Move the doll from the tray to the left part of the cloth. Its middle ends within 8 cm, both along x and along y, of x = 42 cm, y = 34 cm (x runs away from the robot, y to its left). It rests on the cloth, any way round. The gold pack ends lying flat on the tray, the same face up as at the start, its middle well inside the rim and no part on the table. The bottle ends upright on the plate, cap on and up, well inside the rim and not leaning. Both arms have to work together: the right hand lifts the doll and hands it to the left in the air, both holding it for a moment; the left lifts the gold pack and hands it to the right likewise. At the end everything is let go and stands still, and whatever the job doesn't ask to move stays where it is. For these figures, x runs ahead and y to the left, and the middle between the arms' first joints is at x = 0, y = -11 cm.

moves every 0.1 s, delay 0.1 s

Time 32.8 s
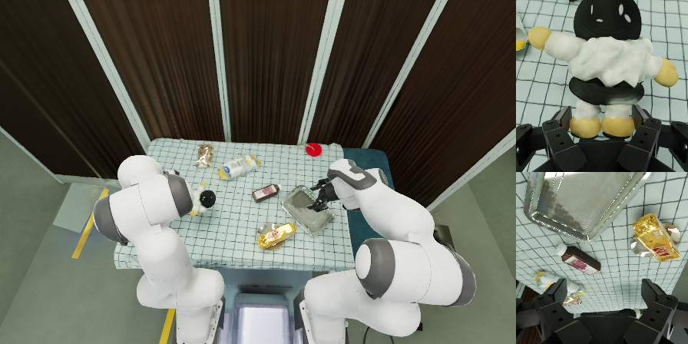C556 R561756389440578518471500404084e581637284 L423779397550587501503500400069e439644323

L462500504
L462500504
L462500504
L462503503
L463505503
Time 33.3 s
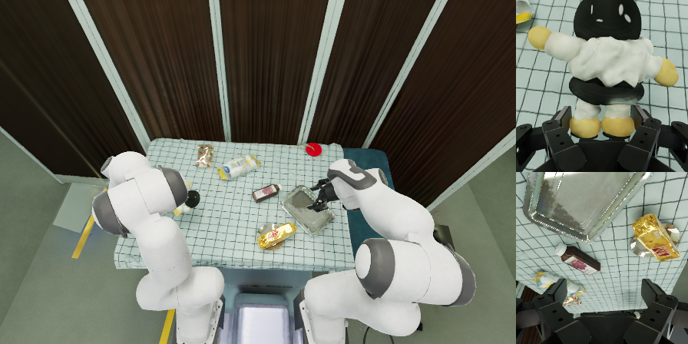C556 R561756389440578518472500404084e581637284 L405780398550586501503500400069e434648330

L471516503
L478524504
L489528505
L493524505
L496517504
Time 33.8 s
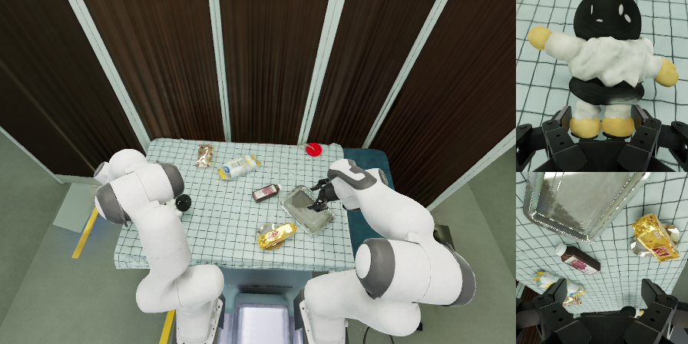C556 R561756389440578518472500404084e581637284 L395791398551586500502499400069e429655339

L496509504
L495508504
L495508504
L495510504
L495509504
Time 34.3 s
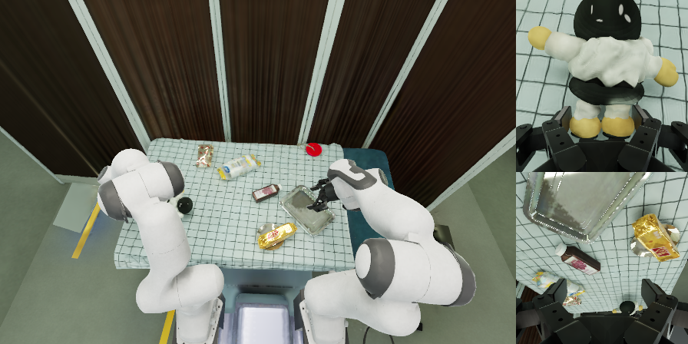C556 R561756389440578518472500404084e581637284 L395797398551586500502499400069e428658343

L496504505
L496503504
L495505503
L495507503
L495505503
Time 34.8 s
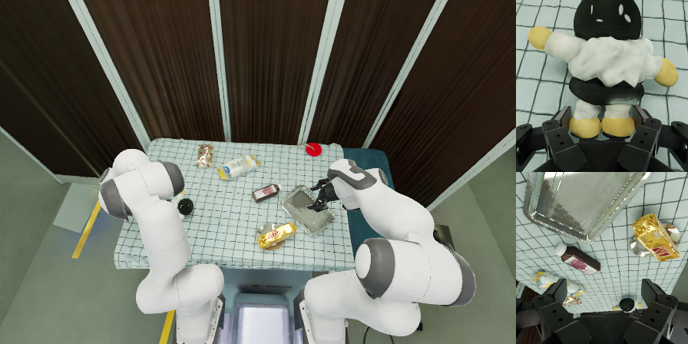C556 R561756389440578518472500404084e581637284 L395801398551586500502499400069e427660345

L496500504501500501516
L495497504501500501516
L495498503501499501516
L496498502501499501510
L496498502
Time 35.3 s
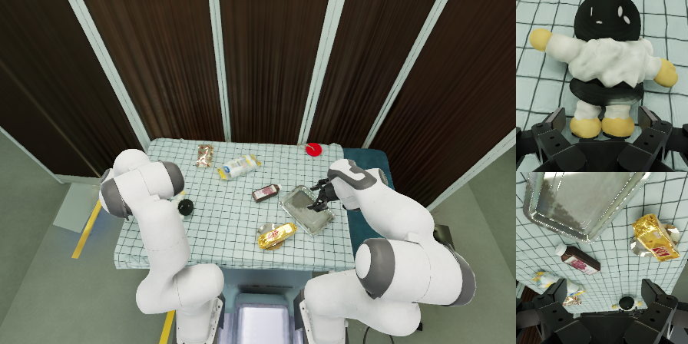C556 R561756389440578518472500404084e581637284 L395802398550586501502500400084e427661345

L497498502
hold
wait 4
L497496500
L495491500
L489477499
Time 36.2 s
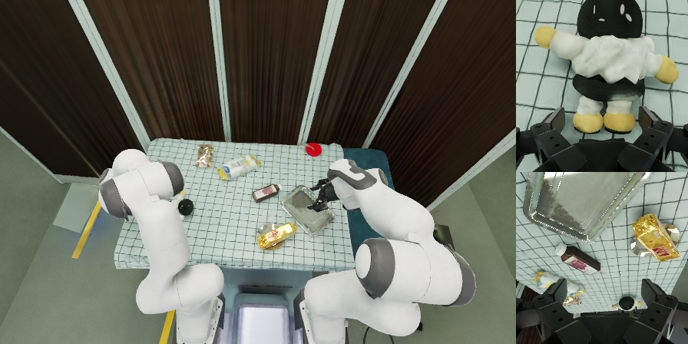C556 R561756389440578518472500404084e581637284 L393801399549587502503501400085e427660344

L484466498
L492458495499499501500
L504458492498498503500
L521468491498498504500
L526476492498498505500
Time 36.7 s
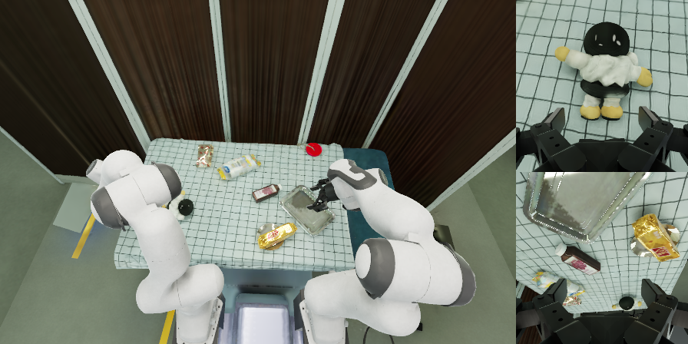C556 R561756389440578518472500404084e581637284 L391783398548588503505500400085e429652334

L528486490498498505500
L529487490498497505500
L530489489499497505500
L530492489499498506500
L532498489498498506500
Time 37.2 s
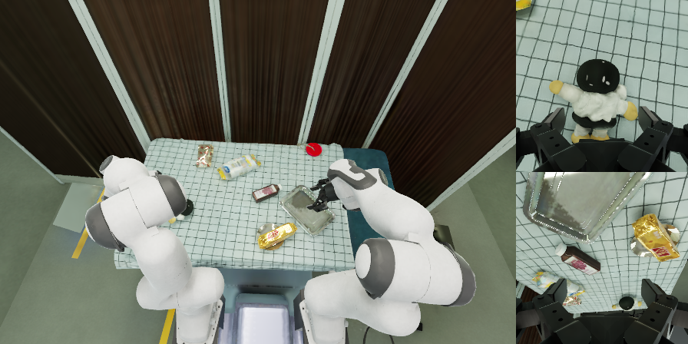C556 R561756389440578518472500404084e581637284 L405775393540592503509499400085e436642319

L533500490498497505500
L532501491499497505500
L531501490499497505500
L532501490499498505500
L532501491499498505500
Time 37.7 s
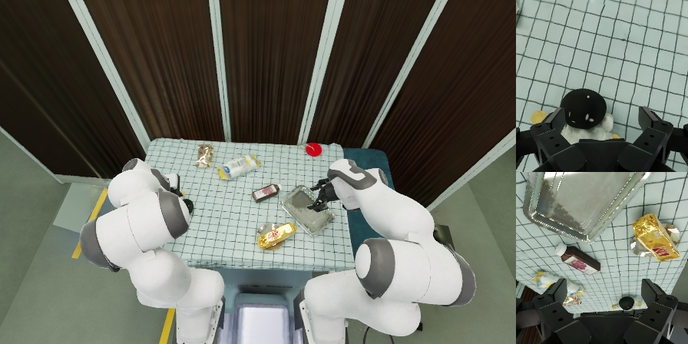C556 R561756389440578518472500404084e581637284 L422775388532595502514497401085e440638306

L532501491499497505500
L532501490499497506500
L532501490499498506500
L532500491499498505500
L532501491499497505500
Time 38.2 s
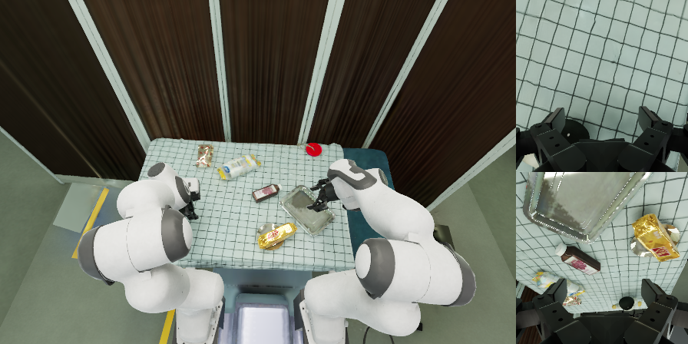C556 R561756389440578518472500404084e581637284 L440776383524597501518497402085e443637297

L531501491499497505500
L532501490499497505500
L531500491499497505500
L531501492499498506500
L532501491499498505500
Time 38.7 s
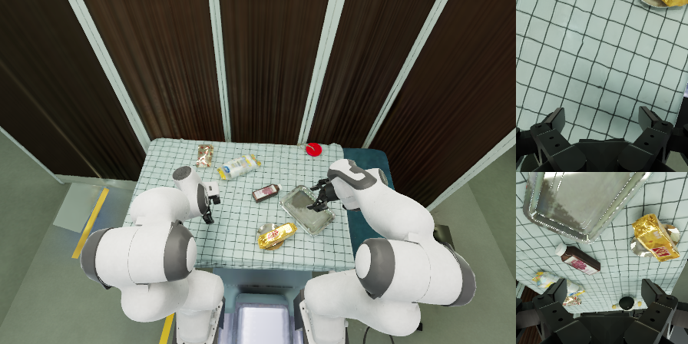C556 R561756389440578518472500404084e581637284 L456776379516599500524496403085e446637292

L532501491499497505500
L532500491499497505500
L532501492499497505500
L532501492500497505500
L531501492499498505500
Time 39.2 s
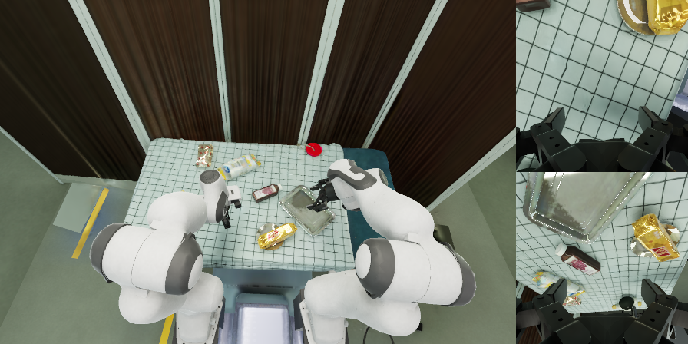C556 R561756389440578518472500404084e581637284 L473777374508600499529497404085e450637290

L532501492499498505500
L532501492499497505500
L532501492499497506500
L532501491499498506500
L532501493499498505500
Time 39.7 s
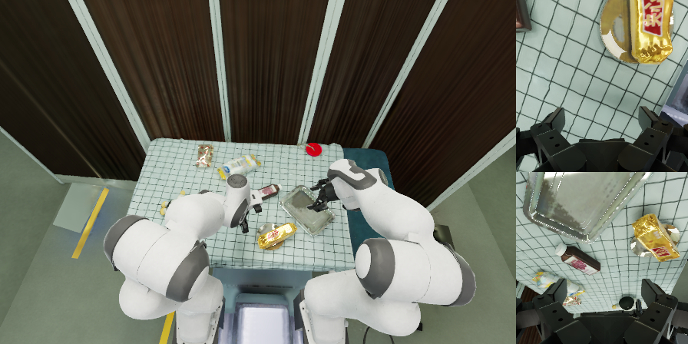C556 R561756389440578518472500404084e581637284 L490778369499600497533498406085e454637292

L531501493499497505500
L531502492499497505500
L533501492499497505500
L531501492499498505500
L518500496499499503500
